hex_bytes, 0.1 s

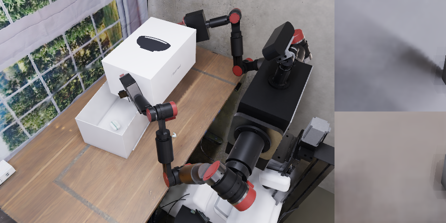R 45 804 1206, -92 37 15, 34 92 -18, 63. L -174 815 851, -41 31 86, -34 -92 17, 62. Camera 1190, 0 76 65, 100 0 0

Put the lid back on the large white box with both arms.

7DC7F18318008008001D68368087F38068317F31EB
